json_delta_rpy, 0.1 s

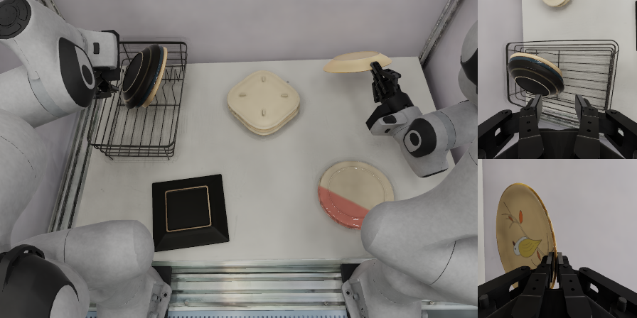R 563 -353 183, 95 30 12, -11 -7 99, 5. L 423 323 336, 44 -7 -89, -90 -1 -45, 42. Camera -154 5 973, 48 3 -87, -1 -100 -4

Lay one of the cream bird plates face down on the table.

{"right": {"rotation": {"roll": 0.1, "pitch": 0.2, "yaw": 0.1}, "grip": 0.00}}
